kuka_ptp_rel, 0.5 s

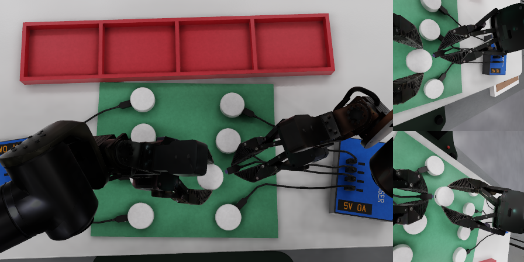R joints -46 -42 64 -78 -17 -4 69, 403 -81 52, -24 70 -67, 95 32 0, 12. L joints -52 39 -74 -106 22 41 -42, 385 -25 51, -3 -62 -78, -100 5 0, 48. Camera 298 4 842, 21 -1 -98, 1 -100 1

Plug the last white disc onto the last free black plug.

R: PTP_REL {A1 0.05, A2 0.35, A3 0.17, A4 -0.97, A5 0.17, A6 1.11, A7 -0.59}
R: GRIP(0.0)
L: GRIP(33.8)
